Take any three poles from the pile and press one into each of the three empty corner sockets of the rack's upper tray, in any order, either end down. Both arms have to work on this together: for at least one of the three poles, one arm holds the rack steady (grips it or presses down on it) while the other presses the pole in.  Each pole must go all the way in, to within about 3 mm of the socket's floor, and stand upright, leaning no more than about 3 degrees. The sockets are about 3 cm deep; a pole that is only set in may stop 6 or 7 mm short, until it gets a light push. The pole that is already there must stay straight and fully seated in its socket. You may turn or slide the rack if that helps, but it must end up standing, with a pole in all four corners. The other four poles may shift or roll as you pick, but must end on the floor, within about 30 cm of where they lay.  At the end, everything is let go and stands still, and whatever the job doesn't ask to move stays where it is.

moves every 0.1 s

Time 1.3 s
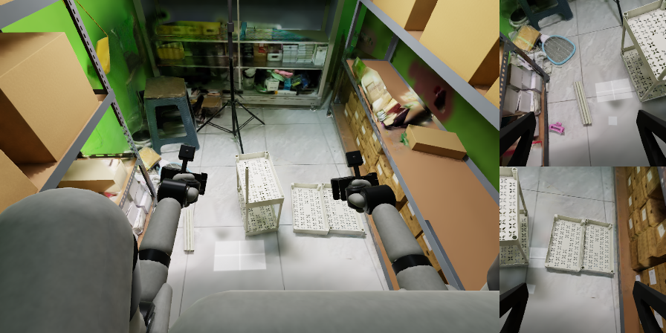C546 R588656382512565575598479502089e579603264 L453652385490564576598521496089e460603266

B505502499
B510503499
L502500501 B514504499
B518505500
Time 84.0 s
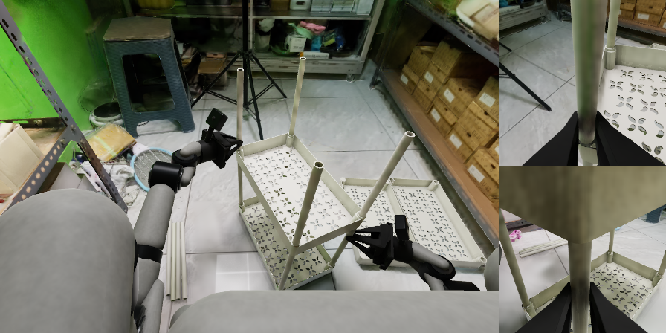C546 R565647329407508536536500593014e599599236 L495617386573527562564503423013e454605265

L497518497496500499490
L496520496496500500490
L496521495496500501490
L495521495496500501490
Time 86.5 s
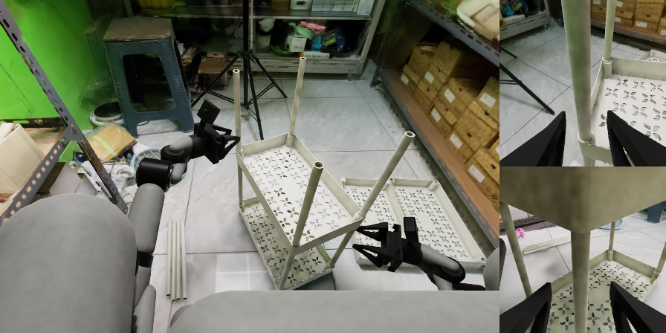C546 R570647327407508535535500594049e600598235 L491608382573525563565504424036e452605262

R514502495 L490491492
R512501497 L494491493
R509501497 L494494494
R508501498 L495496494
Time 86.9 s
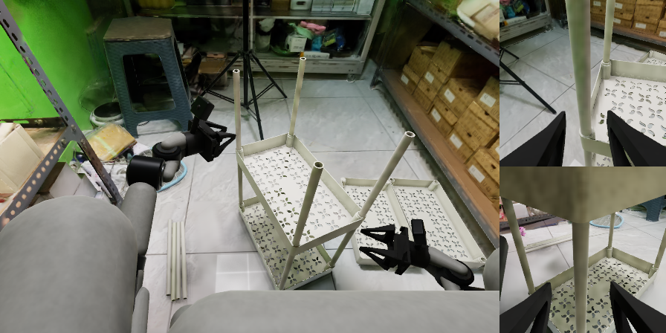C546 R573647325407508535535500594049e601597235 L489604380573525563565504424036e450605260

R508501498e507495502 L495496495
R508501498e508494502 L496496495
R507501498 L496495495
R505500500 L496497495
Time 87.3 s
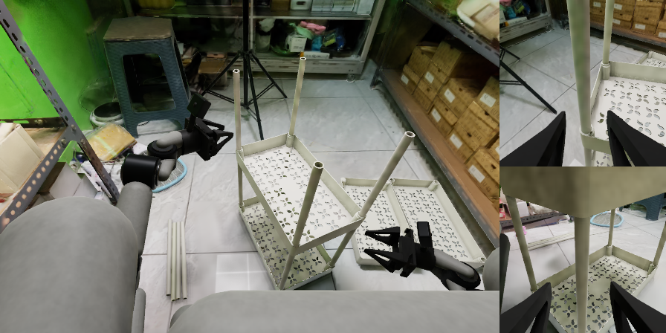C546 R575647324407508535535500594049e603596235 L488602379573525563565504424036e450605260

R503501500 L497499497
R502501500 L499501498
R502500501 L499501498
L499501498
L499501498
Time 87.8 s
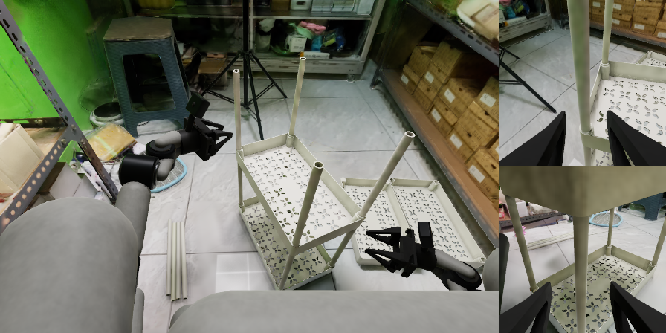C546 R576647324407508536536500593049e603596236 L487601379573525563564504424036e449605259

hold
hold
hold
hold
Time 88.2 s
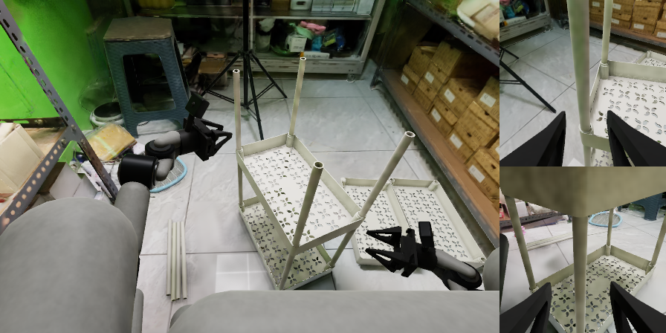C546 R576647324407508536536500593049e603595236 L487601378574525563564504423036e449605259

hold
hold
hold
hold
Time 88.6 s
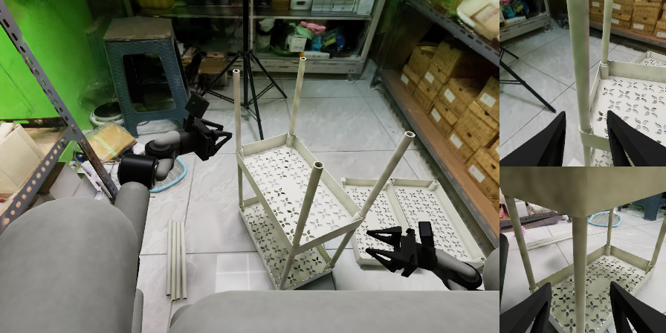C546 R576647324407508536536500593049e603595236 L487601378574525563564504423036e449605259

hold
hold
hold
hold
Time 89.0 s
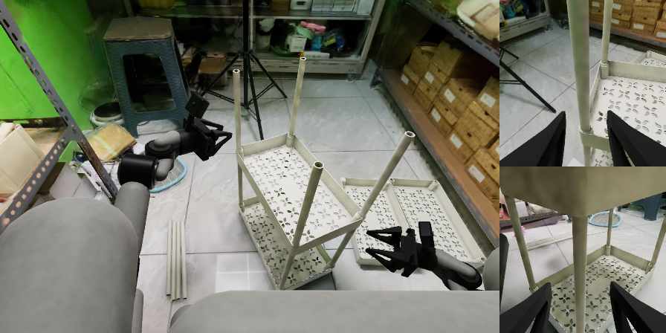C546 R576647324407508536536500593049e603595236 L487601378574525563564504423036e449605259

done
